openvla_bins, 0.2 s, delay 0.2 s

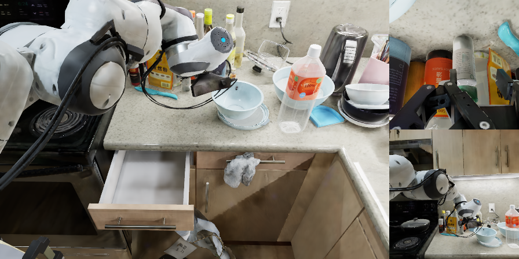R -24 -198 1033, -27 10 96, -91 29 -29, 54. Camera 655, 0 -73 -68

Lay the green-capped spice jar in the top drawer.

128 128 128 128 128 128 156
